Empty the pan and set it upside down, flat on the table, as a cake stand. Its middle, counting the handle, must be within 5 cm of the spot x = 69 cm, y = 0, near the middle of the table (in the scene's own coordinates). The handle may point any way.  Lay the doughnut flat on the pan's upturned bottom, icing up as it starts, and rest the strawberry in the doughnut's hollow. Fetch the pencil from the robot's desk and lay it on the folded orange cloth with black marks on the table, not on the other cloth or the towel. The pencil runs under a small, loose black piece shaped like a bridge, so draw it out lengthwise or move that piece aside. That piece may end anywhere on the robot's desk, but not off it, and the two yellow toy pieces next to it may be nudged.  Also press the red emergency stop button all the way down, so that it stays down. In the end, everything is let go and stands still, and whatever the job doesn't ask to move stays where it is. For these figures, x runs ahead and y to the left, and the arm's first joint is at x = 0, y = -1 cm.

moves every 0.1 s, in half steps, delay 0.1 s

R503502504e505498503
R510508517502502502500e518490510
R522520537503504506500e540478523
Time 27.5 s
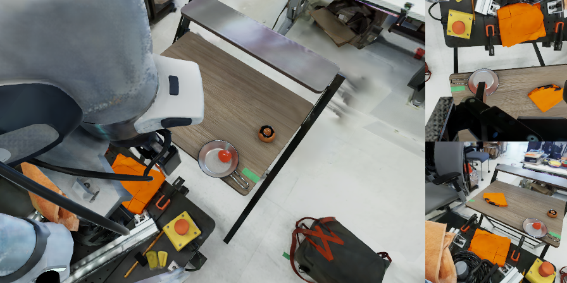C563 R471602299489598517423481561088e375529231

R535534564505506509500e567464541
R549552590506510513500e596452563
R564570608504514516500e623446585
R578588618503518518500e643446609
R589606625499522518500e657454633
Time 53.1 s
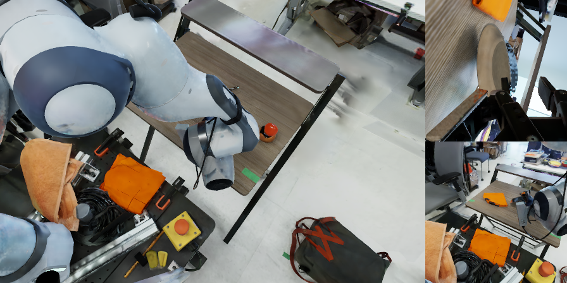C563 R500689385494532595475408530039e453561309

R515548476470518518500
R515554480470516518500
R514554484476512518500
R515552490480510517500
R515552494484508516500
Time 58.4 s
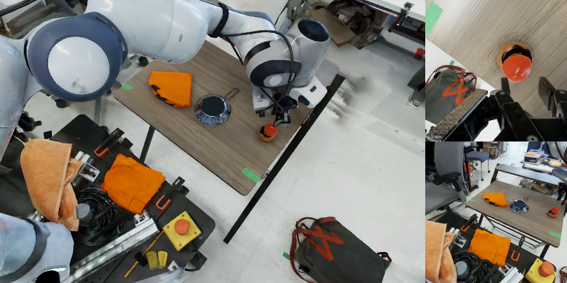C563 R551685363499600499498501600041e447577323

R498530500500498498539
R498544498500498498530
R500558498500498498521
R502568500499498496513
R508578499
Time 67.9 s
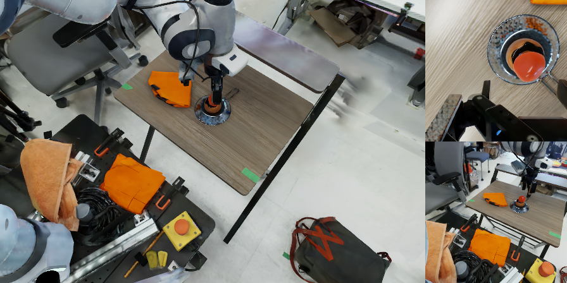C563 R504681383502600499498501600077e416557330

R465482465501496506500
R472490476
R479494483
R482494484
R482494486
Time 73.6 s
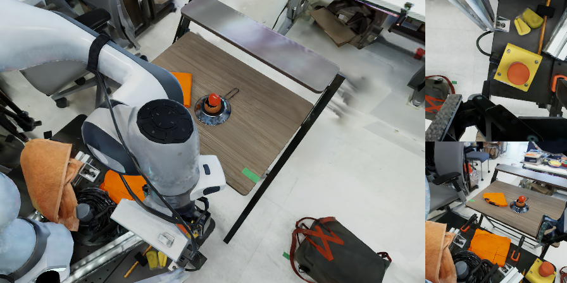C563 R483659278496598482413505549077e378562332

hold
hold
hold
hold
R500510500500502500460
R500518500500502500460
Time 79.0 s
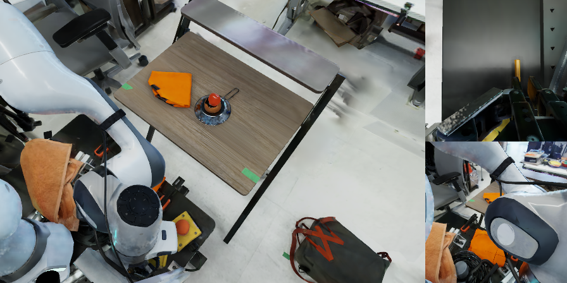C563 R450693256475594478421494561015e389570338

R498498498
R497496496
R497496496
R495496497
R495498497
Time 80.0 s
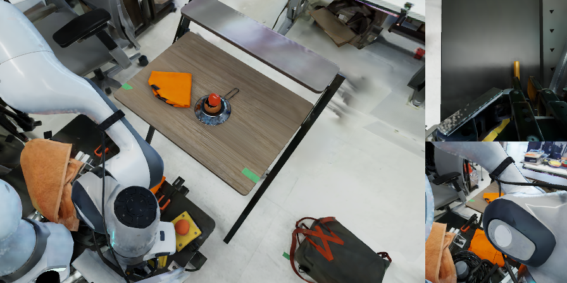C563 R449693255475594478421494561015e390568338

hold
R497502494
R495508491502500500500
R487518482506500499500
R482528474510502497500
R482532470510502497500
R484532470510502497500
R491526479508502499500
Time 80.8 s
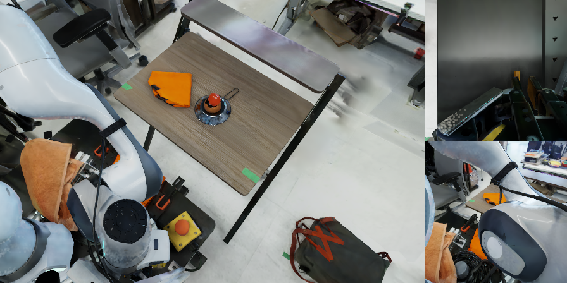C563 R446696252477596482421493561015e394569338

R496522486
R499516492
R502516498
R504514499
R506512499
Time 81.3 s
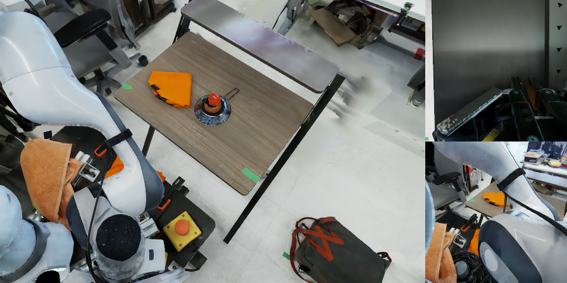C563 R444698250477596484421491561015e398570339

R508510499
R508508499
R508508499
R508508499
R508506497
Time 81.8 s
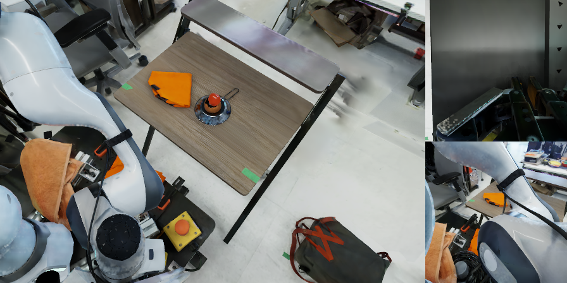C563 R445699250477596485421491561015e399570339

R506504497
R503502495
R501500496
hold
hold
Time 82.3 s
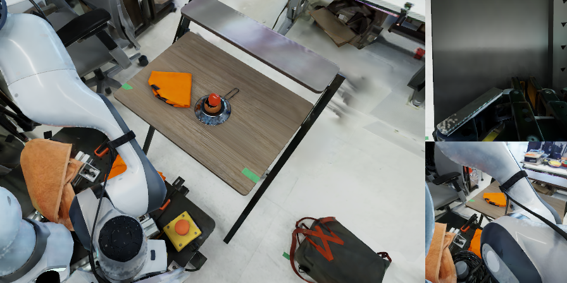C563 R445699250477596485421491561015e400571339

hold
hold
hold
hold
hold
R498498502500500500484
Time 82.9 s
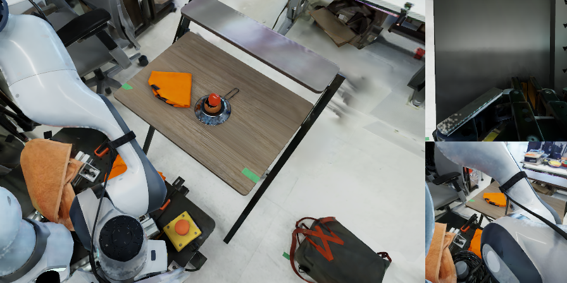C563 R445699250478596484421492561015e400571339

R498498502500500500484
R498498502500500500487
R498498502500500500494
R496496501498500500494
R495494497496500503494
R481494479495500505494
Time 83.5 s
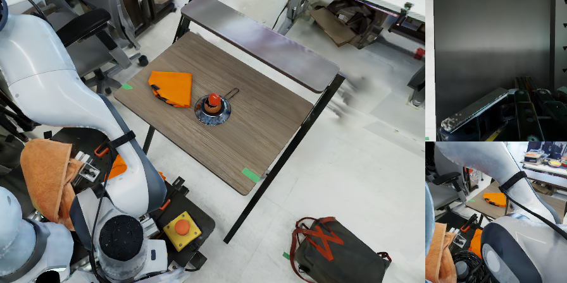C563 R446699250478596484421492561006e400572339

R466492460491500505494
R451492440489502508494
R441492428487502510494
R440494420485502510494
R440496418486502512494
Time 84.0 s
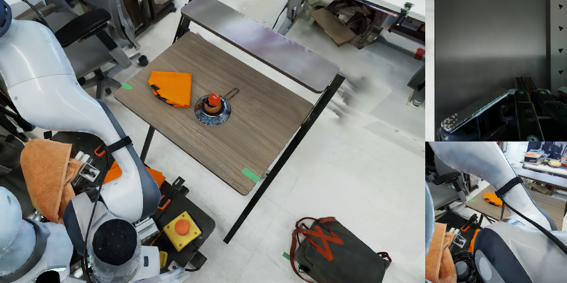C563 R440698243474594479421492561006e400574340

R439496416484502514494
R439496416480504515494
R444496417480504515494
R446496419480504513494
R458494431483502510494
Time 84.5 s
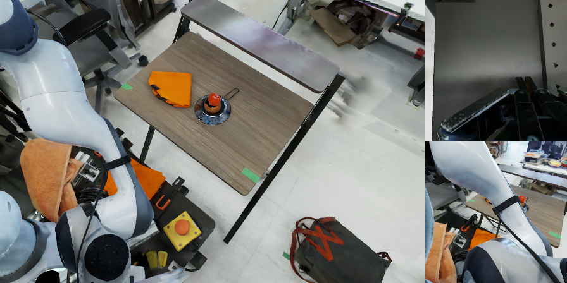C563 R428698229465588469424492564006e404583342

R468494444489500508494
R486486460497498505494
R498480470503498504494
R509470480508496503494e543480490
R515464490510496503494e541470488
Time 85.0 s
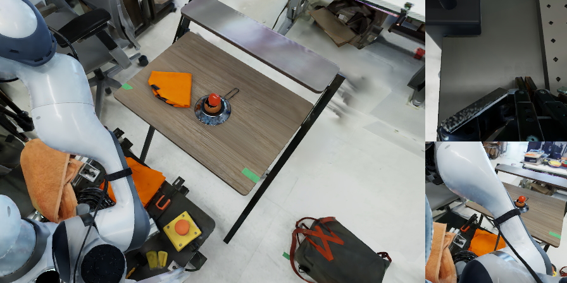C563 R425696222462586465423492563006e407588343

R523456509513492504494
R530454526515488504494
R536454551513482504494
R541454573513478504494
R540454595509474505494
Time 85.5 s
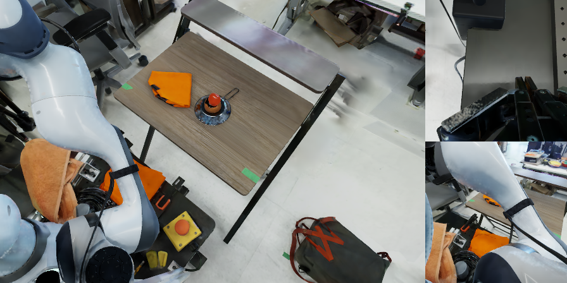C563 R435689224466588466417488554006e403584342

R535454606507474505494
R529454619503476506494
R524454624501480504494e334450457
R523454630499484504494e343464450
R525454634496486503494
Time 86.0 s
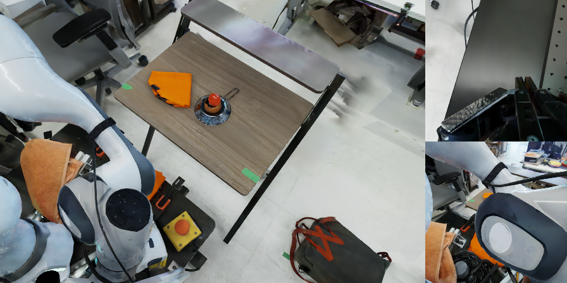C563 R444682243471588463409486538006e380576338

R530450641494490501494
R535446646494492499494
R537440646493494497494
R539436644495496497494
R532444611493498497494
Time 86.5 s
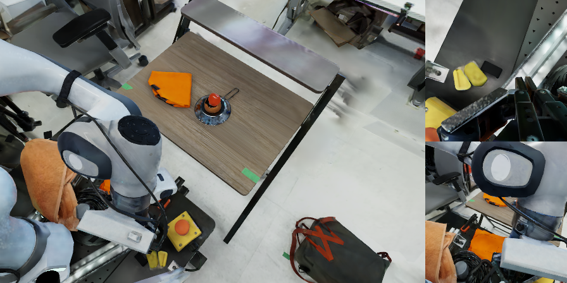C563 R451674275477589461405487527006e358574329

R526454579493502497494
R513468536494504499494
R505476509494506501494
R501480494492508501494
R499482490492508501494e505504503
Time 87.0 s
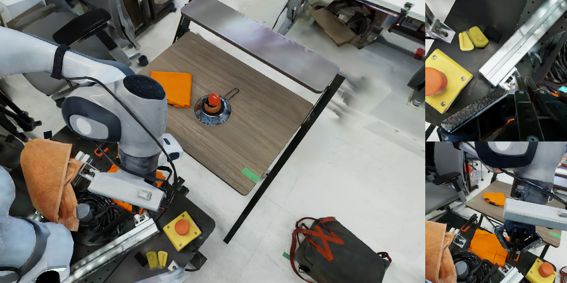C563 R455670287480590461404489525006e354574327

R499484492492508501494
R499484492494506501494
R501486494496506501494
R502490498
R500496500
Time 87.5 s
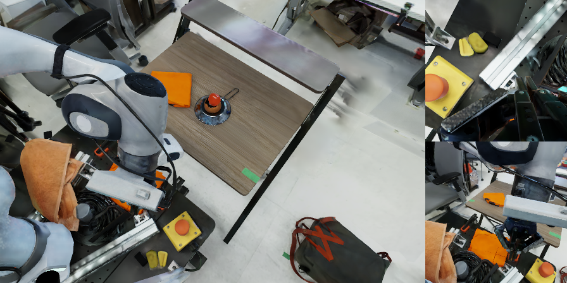C563 R454668285479589459404490528006e354575327

hold
hold
hold
R505504503498496502494e507498503
R517506520494490503494e513498506
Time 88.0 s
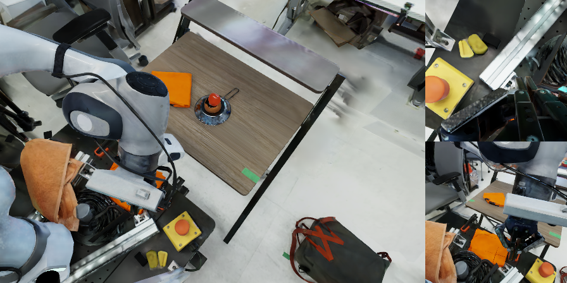C563 R455668286478588459405490528006e355575328

R537512543488478504494e522498513
R557522573482464505494e535496521
R576534606479452505494e550494527
R590550645480440505494e563490529
R591562685485432506494e573484532
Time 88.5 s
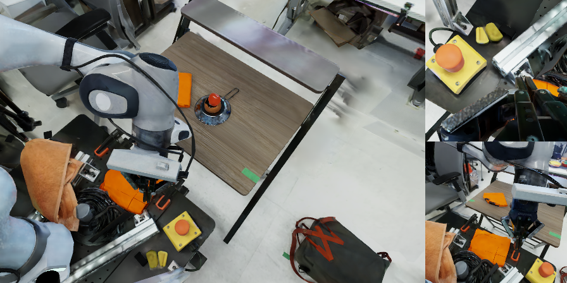C563 R463669295485583446401490512006e359576330

R585572722491428507494e581478531
R571576756499424508494e587474528
R544558696505446507494e567474519
R528554710511448508494e569472516
R517548728515444508494e568472512
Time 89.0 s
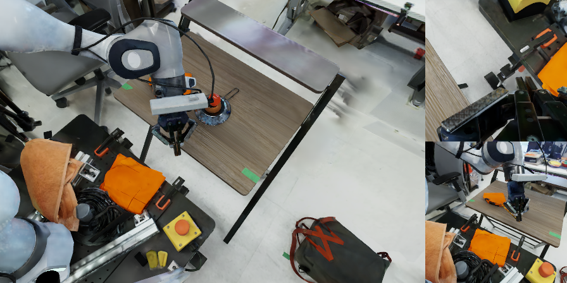C563 R478680335510578438406486468006e371576336

R503546762522438509494e572470512
R491534703519456507494e555474506
R480522697521460507494e551476505
R478512683523464507494e547476503
R472508674523466507494e545478502
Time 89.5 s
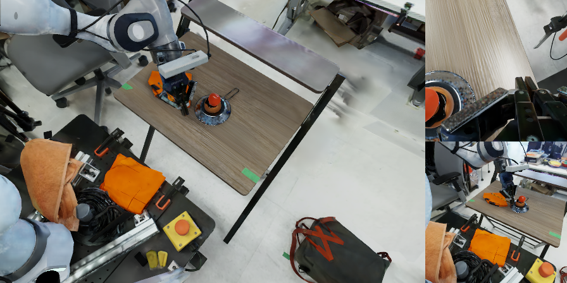C563 R480685370526582449420488441006e379575338

R471506636519474507494e535480501
R472506585515484506494e524482499
R476510546509492507494
R477514524507496505494
R476516518507496505494
